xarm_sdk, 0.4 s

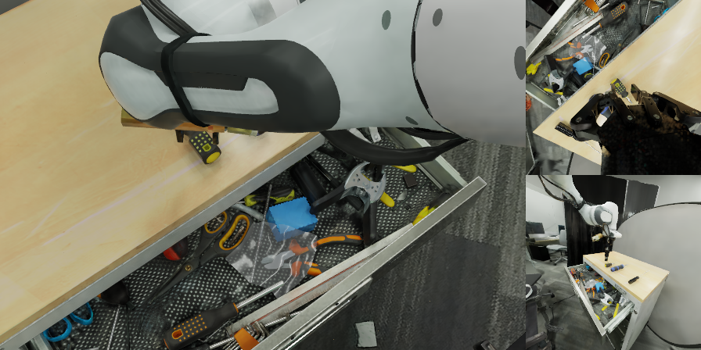R 635 73 70, -2 4 -100, 63 78 2, 42. Camera 228 276 767, 39 -29 -87, -60 -80 0
arm.set_servo_cartesian([635.1, 73.4, 70.0, 178.8, -2.2, 141.0])
arm.set_gripper_position(403)

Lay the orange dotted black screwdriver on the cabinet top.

arm.set_servo_cartesian([505.3, 153.6, 65.6, 176.5, -0.9, 98.0])
arm.set_gripper_position(394)
